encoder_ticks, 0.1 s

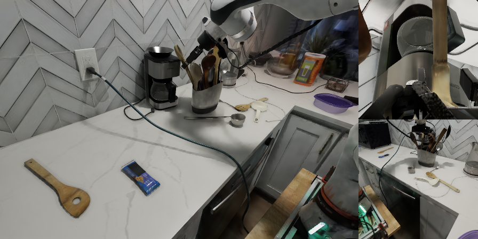R joints 21 3 -21 -108 36 138 -57, 698 68 236, 47 37 -80, -59 81 3, 43. Camera 77 617 468, 64 -55 -54, -62 -78 6
2291,2080,1804,815,2453,3624,1401,43

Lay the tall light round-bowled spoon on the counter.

2293,2080,1806,812,2455,3642,1400,40
